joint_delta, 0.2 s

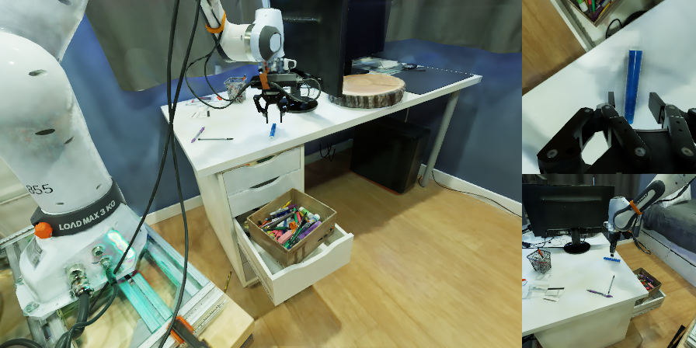R joints -3 38 12 -103 -12 140 -20, 642 95 58, 0 1 -100, -59 81 1, 48. Camera -33 -487 432, 58 59 -57, 66 -74 -9

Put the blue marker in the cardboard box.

R500500500500500500502499
